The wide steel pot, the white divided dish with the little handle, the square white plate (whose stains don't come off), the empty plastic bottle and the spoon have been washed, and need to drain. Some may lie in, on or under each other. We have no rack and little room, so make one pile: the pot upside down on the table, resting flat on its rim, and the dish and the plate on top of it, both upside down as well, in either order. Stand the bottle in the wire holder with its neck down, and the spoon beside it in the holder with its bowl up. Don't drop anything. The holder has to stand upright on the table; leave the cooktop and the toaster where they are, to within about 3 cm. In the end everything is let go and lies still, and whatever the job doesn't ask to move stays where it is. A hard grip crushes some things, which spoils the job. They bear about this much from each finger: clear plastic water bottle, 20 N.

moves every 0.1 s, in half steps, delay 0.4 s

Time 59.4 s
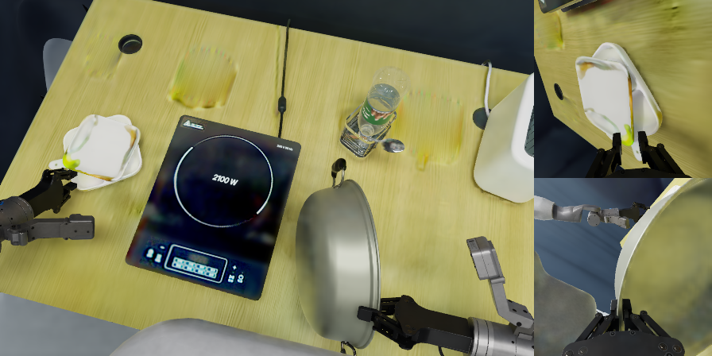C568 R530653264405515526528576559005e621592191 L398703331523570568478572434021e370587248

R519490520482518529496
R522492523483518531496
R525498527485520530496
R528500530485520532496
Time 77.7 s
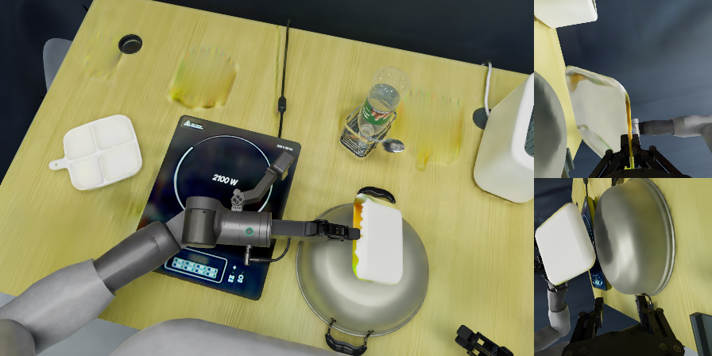C568 R580689255433538564528593474041e621585201 L538667291600498493497400493004e407657252

L512502489493502498498
L512502491495500497498
L512500491495500497498
L508502490
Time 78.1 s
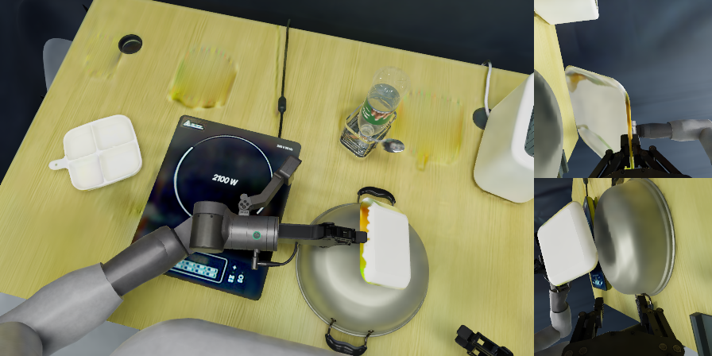C568 R580689255433538564528593474041e621585201 L541668290600496493496400497004e410658251

L504502493
L503500495
L501500496
L501500494
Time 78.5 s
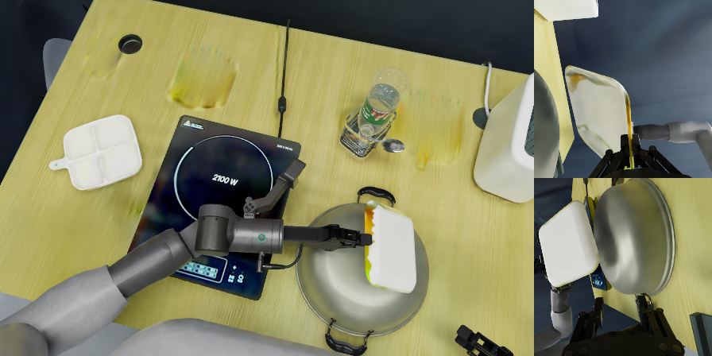C568 R580689255433538564528593474041e621585201 L543668289600495494495400499004e411659250

L501498494
L501498496
hold
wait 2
L501522498498502500498
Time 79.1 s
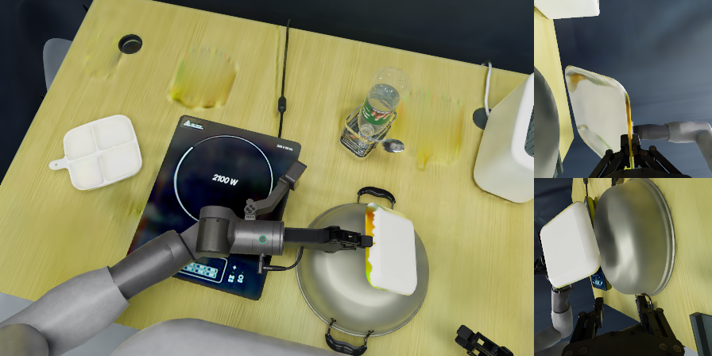C568 R580689255433538564528593474041e621585201 L543668289600495493495400500004e411659250

L501544496496502501498
L500552498
L498542500
L482546502502500508509
L470552503505500513500
L474542502503498512500
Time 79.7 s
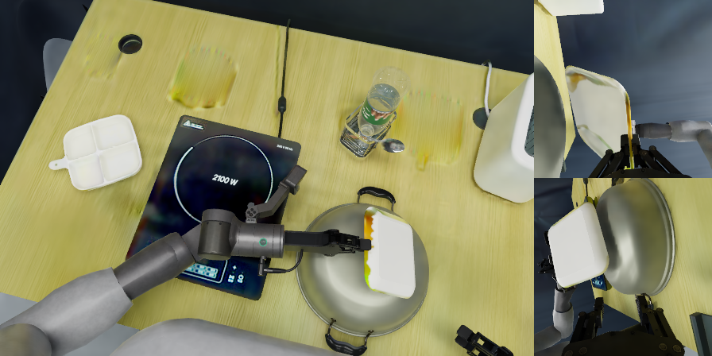C568 R580689255433538564528593474041e621585201 L543673288600495493495400502004e412660250

L480540501501498512514
L480544501501500514500
L480540503501500512496
L486532503500500510492
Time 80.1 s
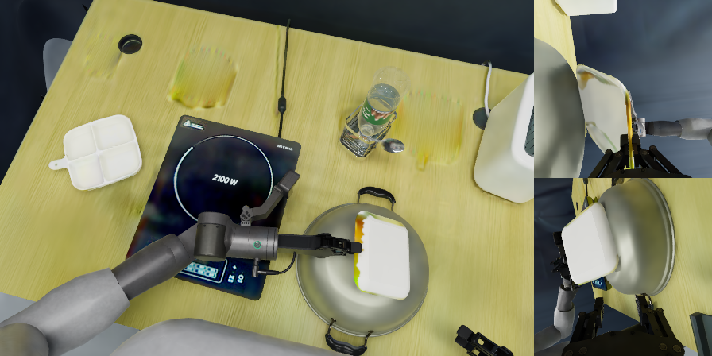C568 R580689255433538564528593474041e621585201 L539681288600499493499400500005e411659250

L488528501501500514504
L488528501502500518506e494500491
L490516500501500514500e496500491
L492512502501500512500
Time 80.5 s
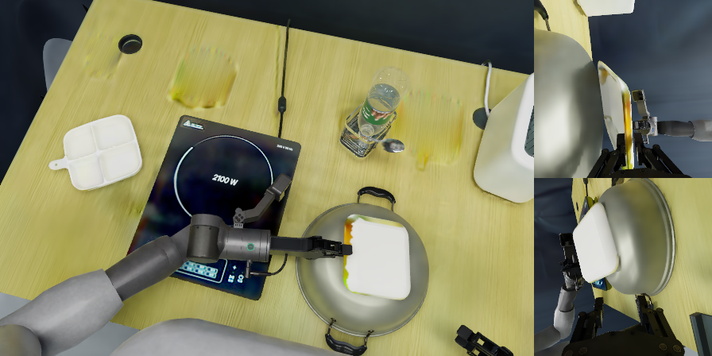C568 R580689255433538564528593474041e621585201 L537686289600505493505400500010e409658250

L494510501500500508500
L492510502502500516500
L492514502503500528500
L495506503503500520500
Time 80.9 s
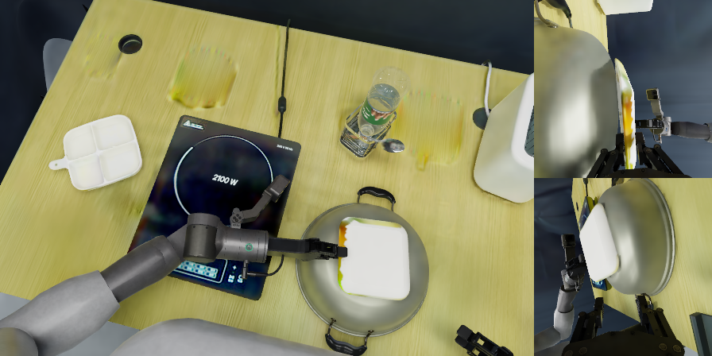C568 R580689255433538564528593474041e621585201 L535691288598517493517401499014e408658249

L497504505503500520504
L497510505503500528500
L499500504504500517500
L501496504
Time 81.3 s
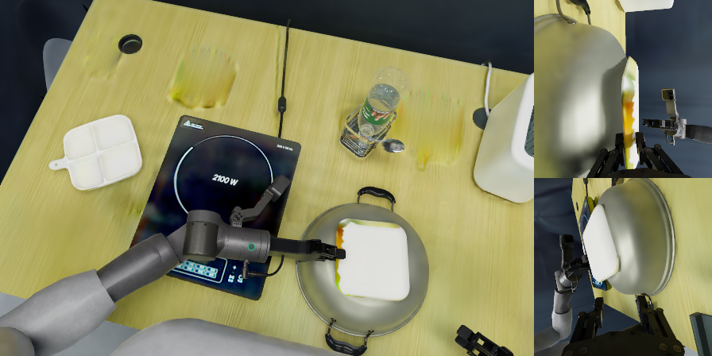C568 R580689255433538564528593474041e621585201 L534693288596528493528404499015e407657249

hold
L498504500
L498504500
L498504500
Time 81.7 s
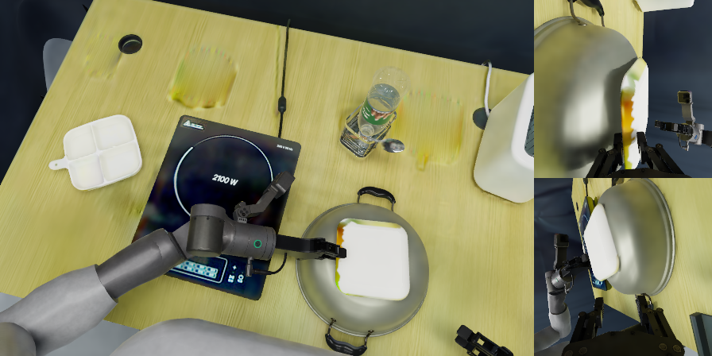C568 R580689255433538564528593474041e621585201 L534694289591540494540409497018e407657251

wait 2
L496500501499500506506
L494498501501500514506
L486496503502500510500
L478498503
L468504504
L466504502
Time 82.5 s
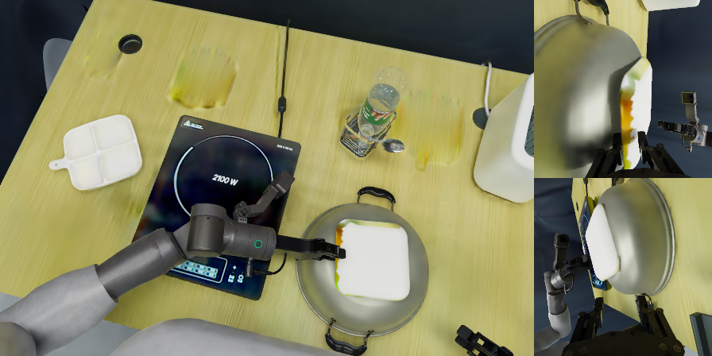C568 R580689255433538564528593474041e621585201 L533695289589546494546411497023e406657251

L464502503
L464500503
L458488504
L451476504
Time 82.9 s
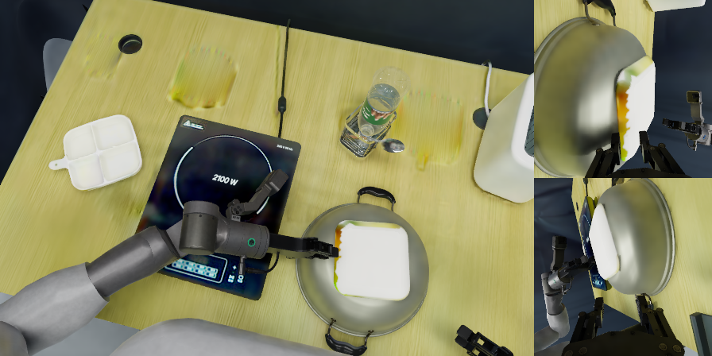C568 R580689255433538564528593474041e621585201 L528695289588547494547412496024e404655251

L446470507502502501500
L443470510505502503500
L439486519516506508500
L434504524524510513500
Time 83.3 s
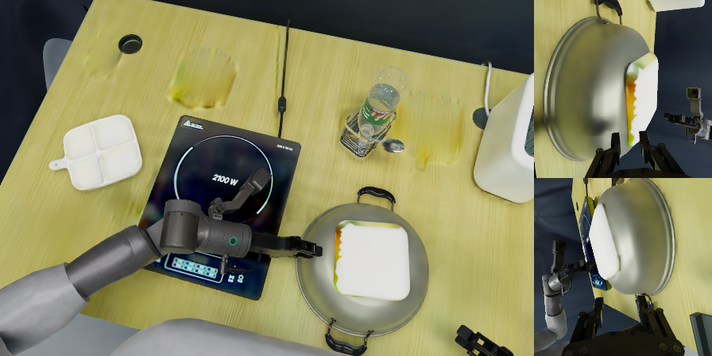C568 R580689255433538564528593474041e621585201 L521693290588547494547412497024e397651250

L433508531524512513494e473472498
L434506533523512511494e477472499
L437504536521510511500
L435504537520512514500
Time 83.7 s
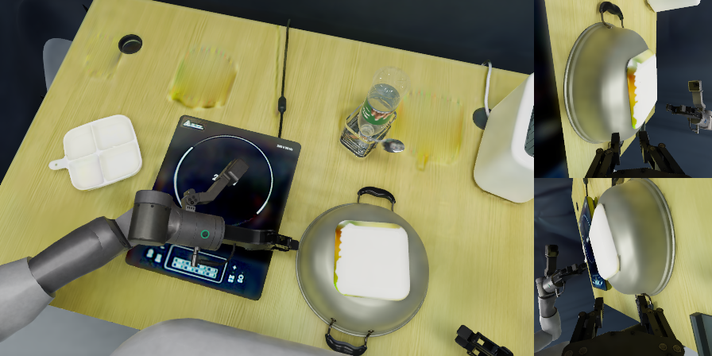C568 R580689255433538564528593474041e621585201 L507690293585552495551415485024e388642250

L436500540520512514500
L437500544521512511500
L437498544519514512500
L436498542518512514500e481454523
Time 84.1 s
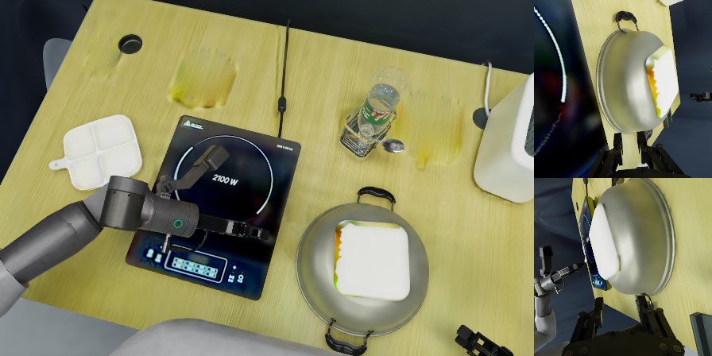C568 R580689255433538564528593474041e621585201 L494691299580560496555423467019e383636251

L437496546518512514500e481452523
L438498542516514515500
L439498544516514515500
L439498544516514517500
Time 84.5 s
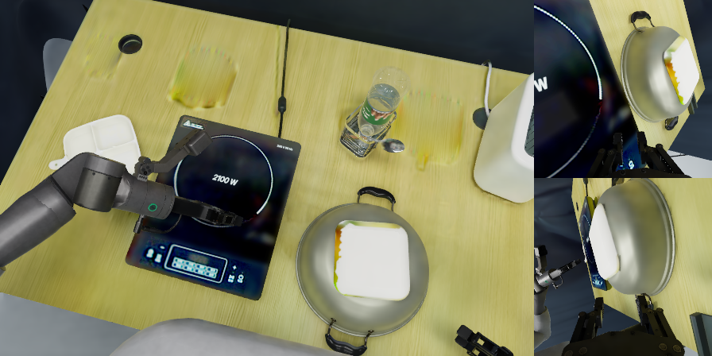C568 R580689255433538564528593474041e621585201 L483690306575566497557433453019e380630253

L438498542514514517500
L440496541514514517500
L438498542513514519500
L438500540513514519500
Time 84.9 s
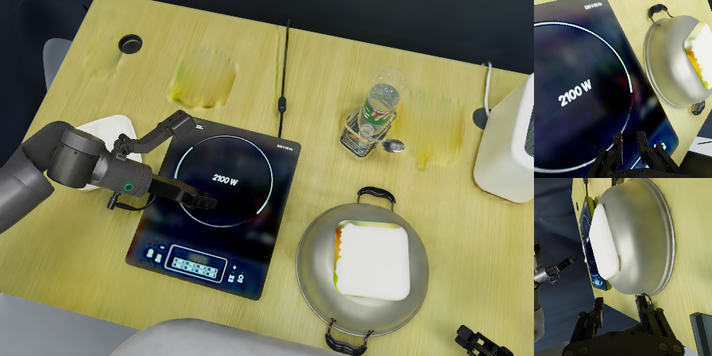C568 R580689255433538564528593474041e621585201 L469690316566575498558448437019e378622258

L436500540513514519500e498472517
L435502539513514521500
L435506539514516525500
L438510534512516526500
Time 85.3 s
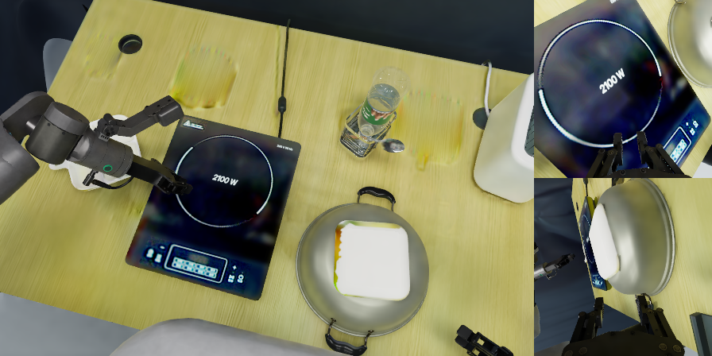C568 R580689255433538564528593474041e621585201 L457690323555583499556462426019e377617261

L439514529513514528500
L436518526515514529500
L438522517514514532500
L439528511514514532500
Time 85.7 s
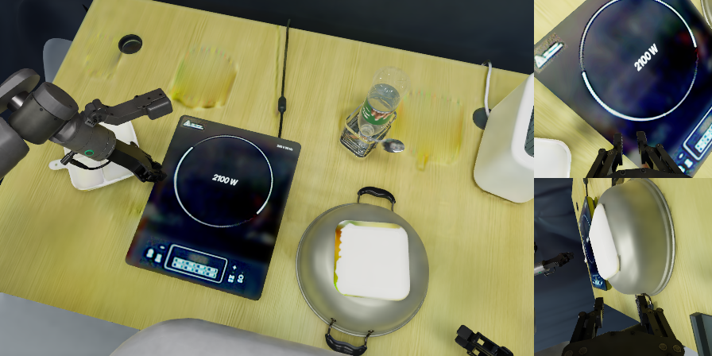C568 R580689255433538564528593474041e621585201 L443692331540592502551480416019e377613263

L449530502512512530500
L456530498511510526500
L468524495509508520500
L481514497503504512500
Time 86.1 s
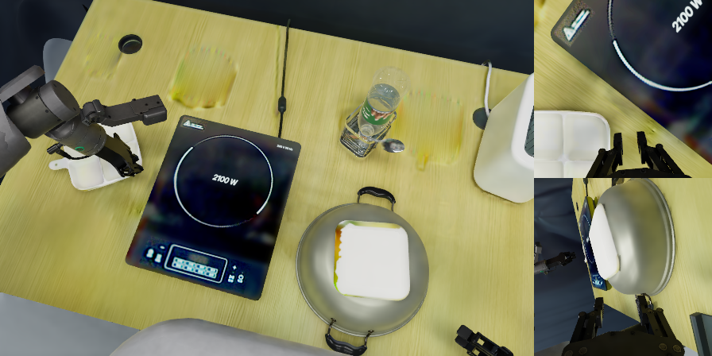C568 R580689255433538564528593474041e621585201 L432696335521597509546498411019e377612264

L484514494502502510500
L483514498504502509500
L484516494504504509500
L484514496504502509500
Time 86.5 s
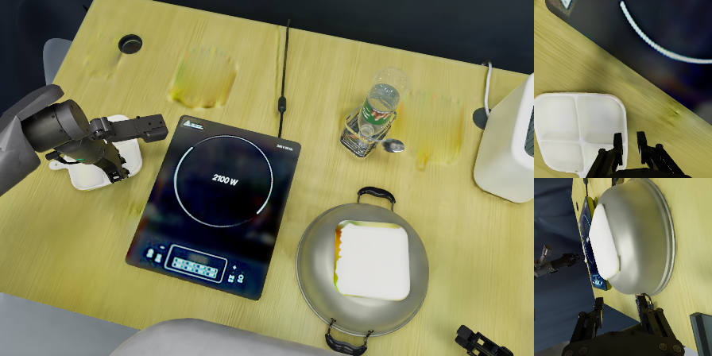C568 R580689255433538564528593474041e621585201 L423701335504599515538513408019e377612264

L488512495502502508500
L490510494502502508500
L491508496501500506500
L491510496501500506500
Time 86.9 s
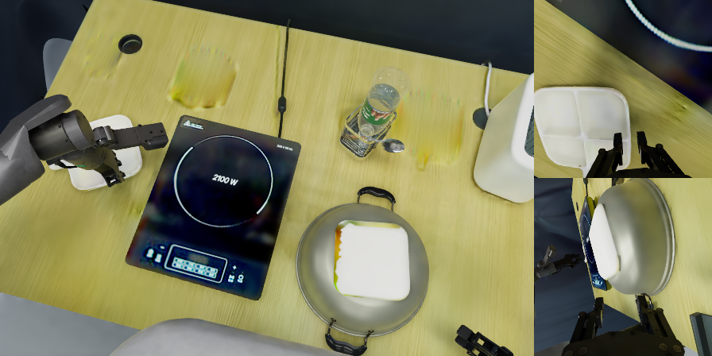C568 R580689255433538564528593474041e621585201 L420704335498598519535519408019e377612264

L491508498503502505500
L495506495
L497504497
hold
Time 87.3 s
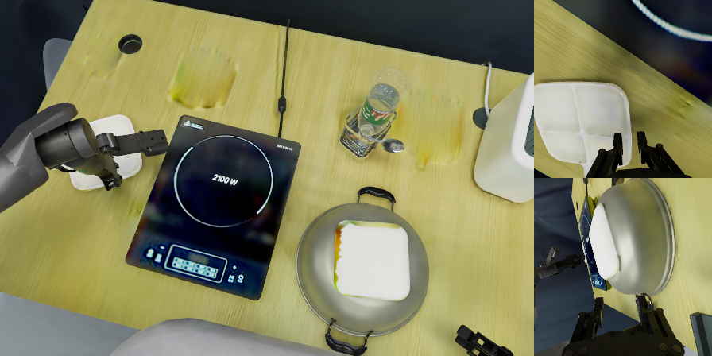C568 R580689255433538564528593474041e621585201 L418705335494598521534522408019e377612263

hold
hold
L501520504
L504536507
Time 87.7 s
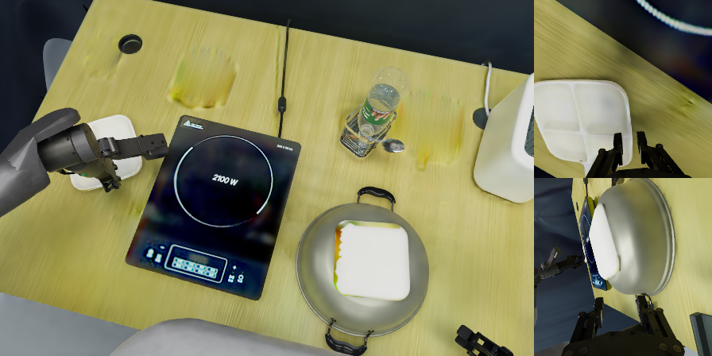C568 R580689255433538564528593474041e621585201 L418706334493597522533523408019e377613263

L505530503
L503524503
L502524508500498502500
L501524504
L500520502
L499510502
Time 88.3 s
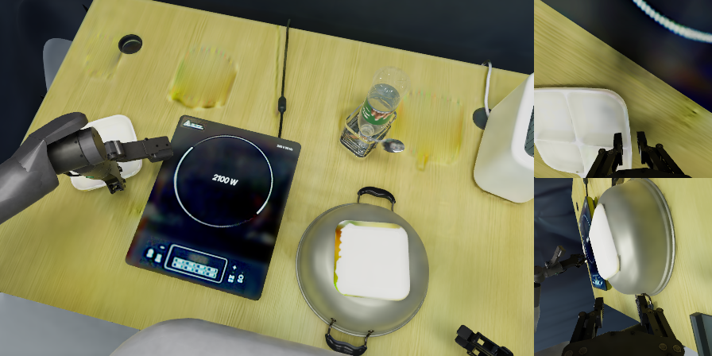C568 R580689255433538564528593474041e621585201 L419711336493597522533523408019e378616265

L499508502
L497510503
L499512502
L499514502
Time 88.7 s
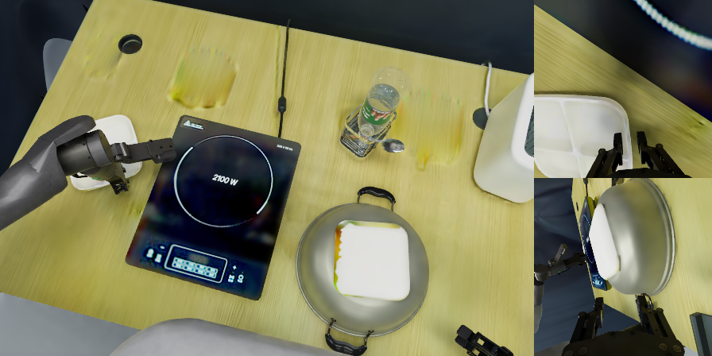C568 R580689255433538564528593474041e621585201 L419715336492597522533523409019e380618265

L499514502
L496508501
hold
hold
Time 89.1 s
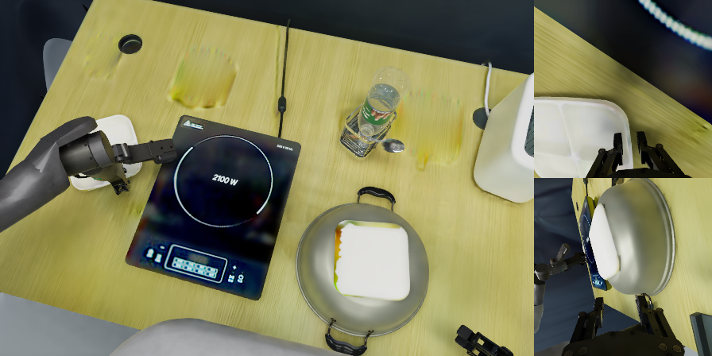C568 R580689255433538564528593474041e621585201 L419717337492597522533523409019e380619266

hold
hold
L499502502500500500492
L500504502500500500492
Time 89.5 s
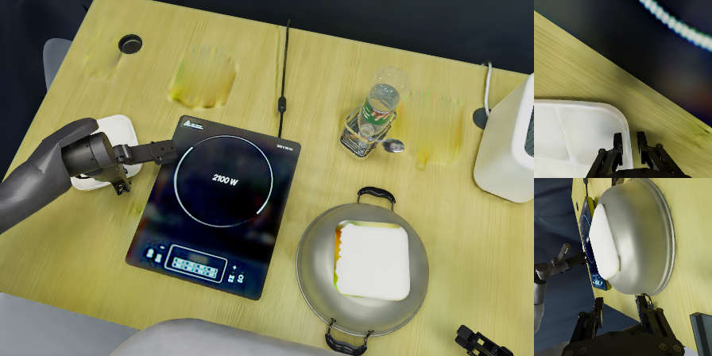C568 R580689255433538564528593474041e621585201 L419718337492597522533523409019e381620266

L500506500498500500491
L500506500500500500495
L500502502500500500492
hold
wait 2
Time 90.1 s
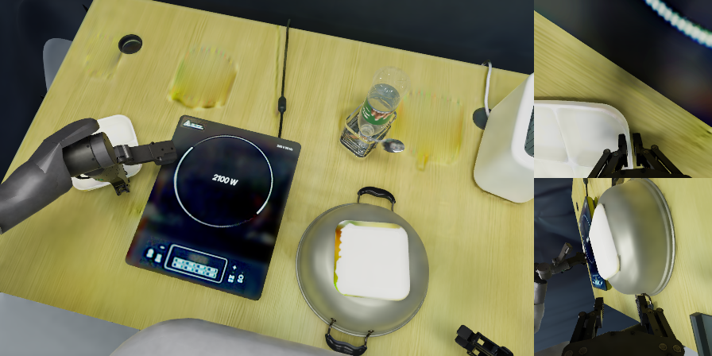C568 R580689255433538564528593474041e621585201 L418719337492597522533523408005e381621266

hold
L502488500
L502476500
L500460502
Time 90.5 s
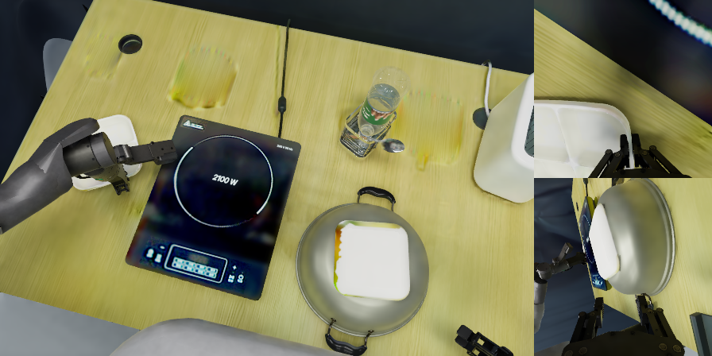C568 R580689255433538564528593474041e621585201 L418719337492597522533523408005e381620266

L499448504
L499436506
L500428510
L498452511
L500480510
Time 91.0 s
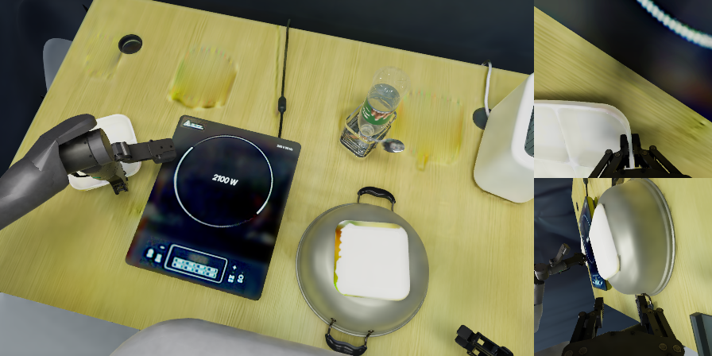C568 R580689255433538564528593474041e621585201 L419713336492598520533521408005e380617266

L499496504
L499496504
L499496504
L499496504
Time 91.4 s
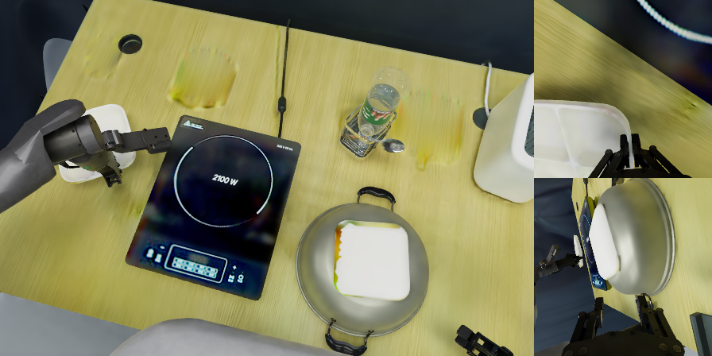C568 R580689255433538564528593474041e621585201 L419705336492598520533522408005e378614265

L499496504
L499496504
L499498502
hold
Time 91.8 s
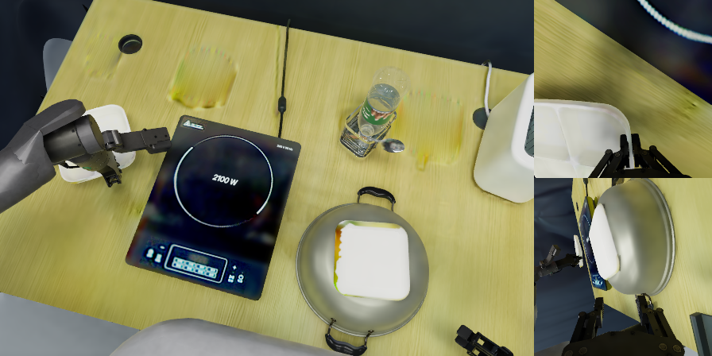C568 R580689255433538564528593474041e621585201 L419705336492598520533522408005e378614265

hold
hold
hold
L526486498500504490497
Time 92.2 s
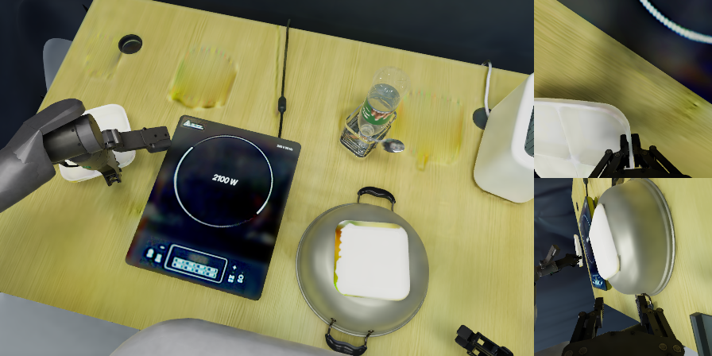C568 R580689255433538564528593474041e621585201 L419704337492597521533523408004e378613265

L552470495498508482497
L563462495497510480497
L563462497497510478497
L561462497497508478497
L561462495497506478497
L561460495494506477497
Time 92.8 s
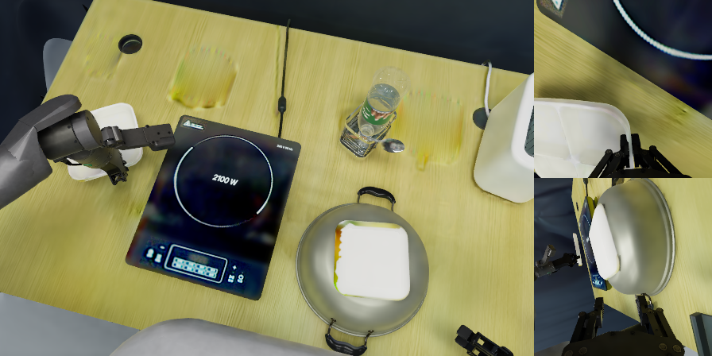C568 R580689255433538564528593474041e621585201 L425701336500598520531519407004e378612265

L561460495494506477497
L561460497494504477497
L563462495492504475497
L563460495492502475497
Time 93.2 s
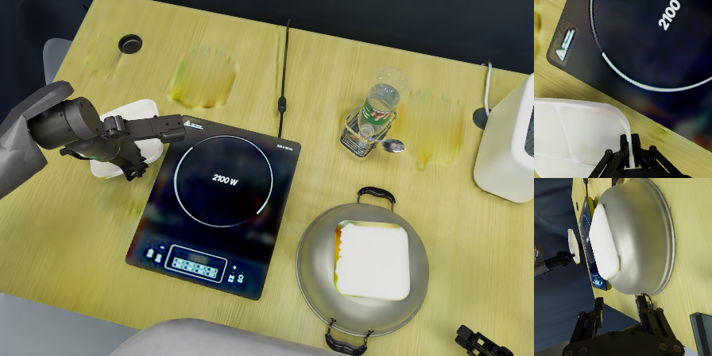C568 R580689255433538564528593474041e621585201 L440693334519597515528509405004e378612265

L561460495492502475497
L562460493489502474497
L560462493488500474497
L560462493488500474497
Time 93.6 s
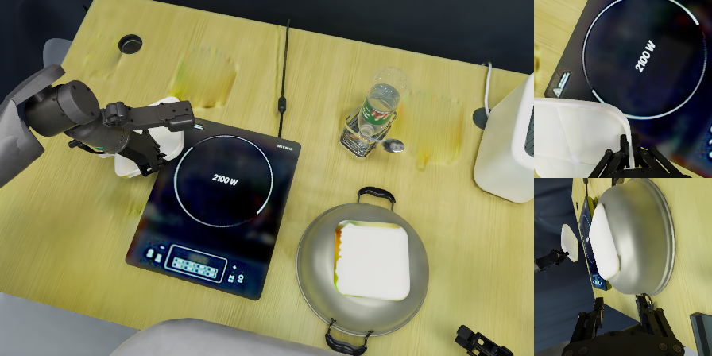C568 R580689255433538564528593474041e621585201 L451686333534594510527501404004e378612266

L562460493487500472497
L562460491487500472497
L562462491487500472497
L561464489485500473497e519534510
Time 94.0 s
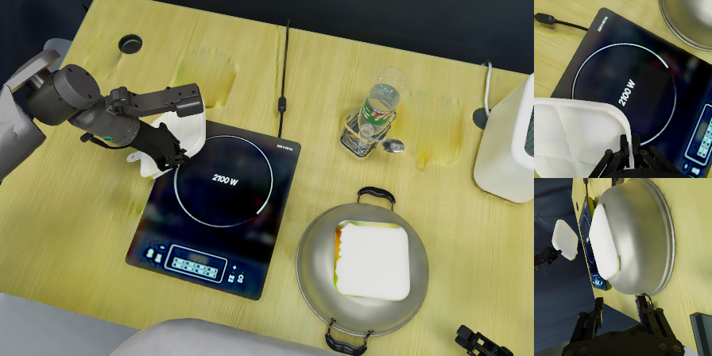C568 R580689255433538564528593474041e621585201 L463678331550586502526488404004e380614268

L561464487485500473497e521536509
L564464484483500471497
L562466485483500471497
L562466485481498472497
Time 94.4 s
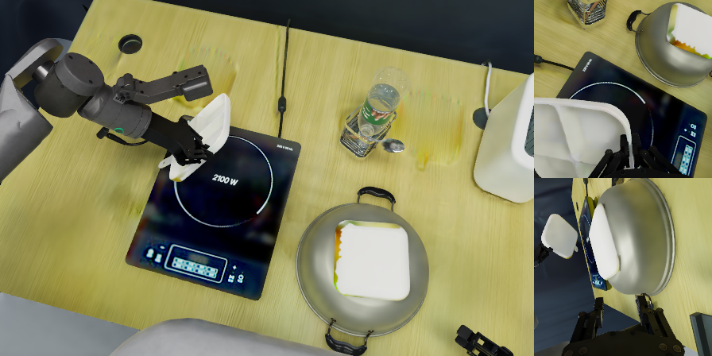C568 R580689255433538564528593474041e621585201 L476670329566575495522474406004e383618271

L562466485481498472497
L562468485481500472497
L562470483481500472497
L564470482479498472497
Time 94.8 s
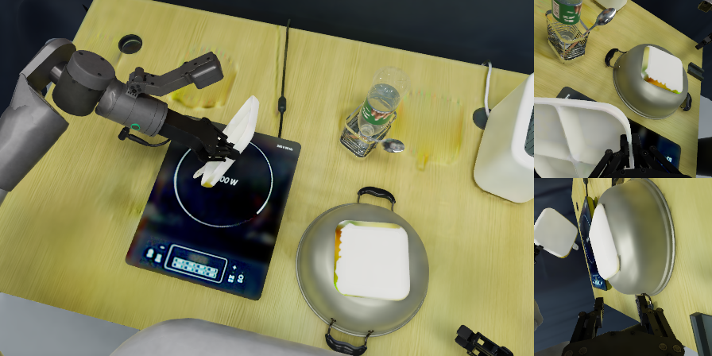C568 R580689255433538564528593474041e621585201 L490661326581557486515457411004e388626273

L563470480476498471497
L563472478476500471497
L563476478477500473497
L564476476475498473497
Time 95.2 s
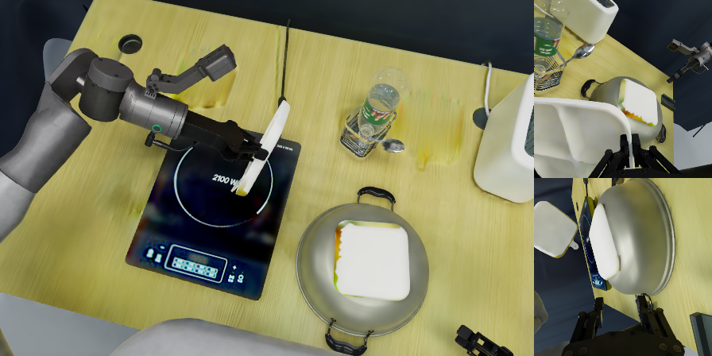C568 R580689255433538564528593474041e621585201 L501656323590540481507445417004e393632273

L566478474473498474497
L565482472471500474497
L563484472471500474497
L563488470470498477497
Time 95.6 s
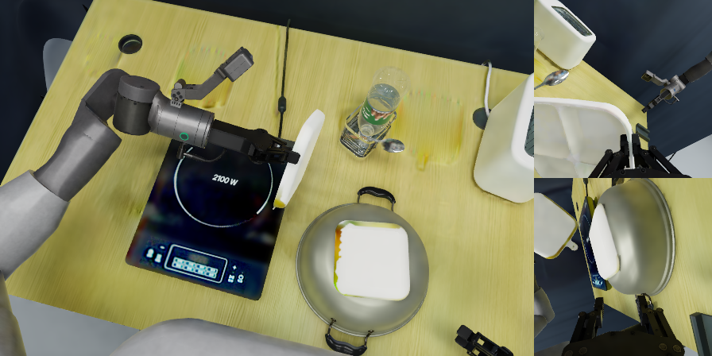C568 R580689255433538564528593474041e621585201 L514650319596518477496431427004e401641273

L562492468468498479497
L563496464464500480497e547536472
L561500462463500482497
L560512459462500489497
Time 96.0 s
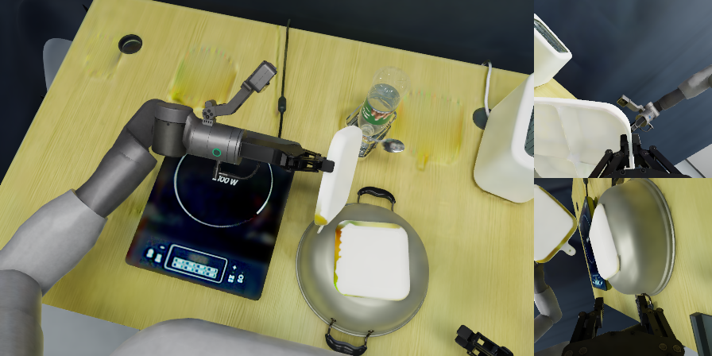C568 R580689255433538564528593474041e621585201 L527647313597497477483420442004e410650269

L557516457463500491497
L534510471478500495497
L527512475479500497497
L529512476475500498497
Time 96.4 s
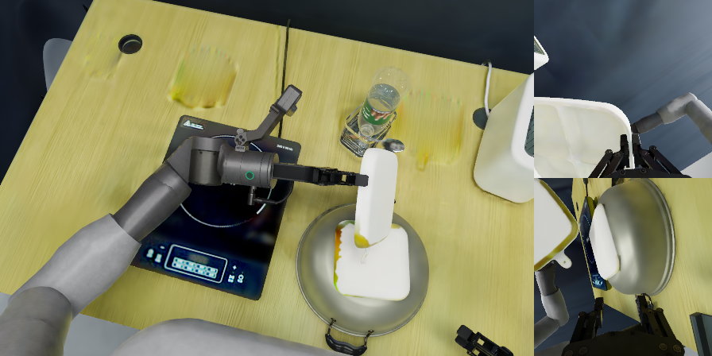C568 R580689255433538564528593474041e621585201 L539646307596480481474411463004e419658264

L530514472475500498497
L518508481485500499497
L515506484488500501497
L515504486487500499497
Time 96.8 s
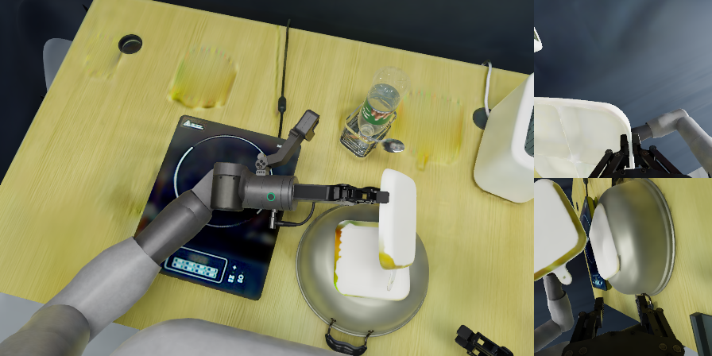C568 R580689255433538564528593474041e621585201 L548650300596474487472406482004e426662257

L513506485487500499497e502502491
L511506487490500500497e499500496
L509508487492502502497
L508502490492500500497
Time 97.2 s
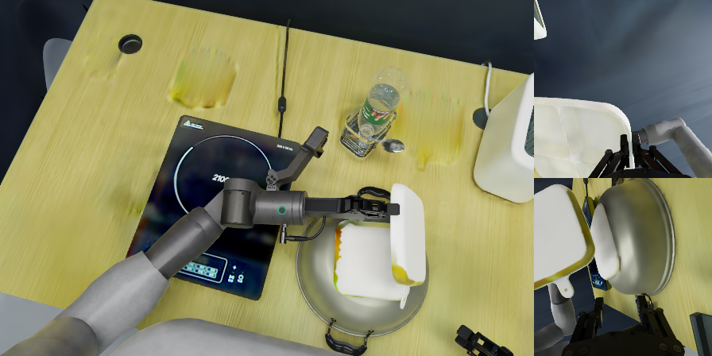C568 R580689255433538564528593474041e621585201 L551653298596474489473404491004e428664253

L510502489491500498497
L509502487491500498497
L508502492494500499497
L504498493
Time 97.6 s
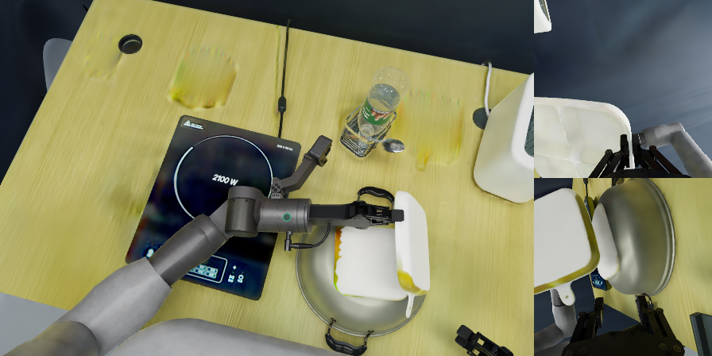C568 R580689255433538564528593474041e621585201 L553655296596475491475403497004e428664251

L503494495
L503494497
L503494497
L501496498
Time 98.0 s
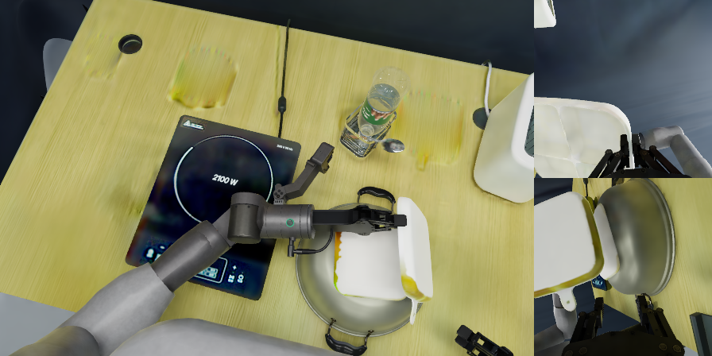C568 R580689255433538564528593474041e621585201 L554656294597475492475403501004e429665249

hold
hold
hold
hold
L494522501
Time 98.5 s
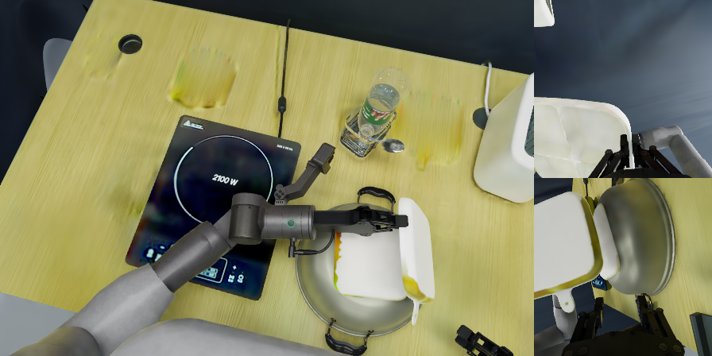C568 R580689255433538564528593474041e621585201 L554655294596475492475403501004e429665249

L487544505
L489552505
L491542504
L476538504500500508508
L458540506501500514500
L448550507502500518514
L446558505501500520500
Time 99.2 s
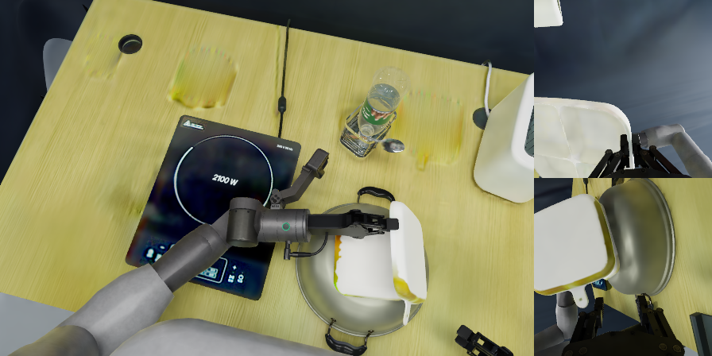C568 R580689255433538564528593474041e621585201 L552663294596474493474404502004e427664250

L448560505501500522500
L451558504503500522492
L470534503501500512491
L478534503501500512500
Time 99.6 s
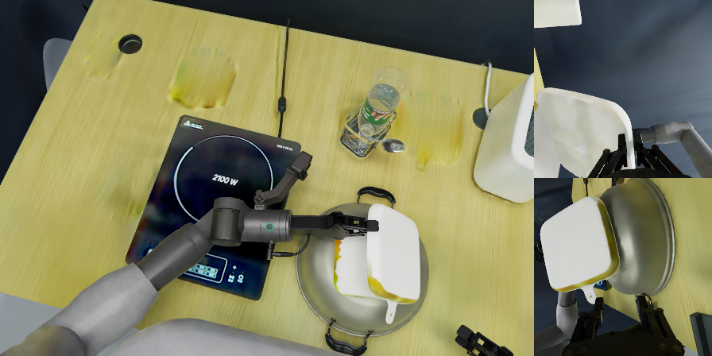C568 R580689255433538564528593474041e621585201 L543671295598484492484401501016e421663249

L478546501502500516500
L474550502502500518500
L480546503502500524504e475488508
L484544504503500528500e478488510
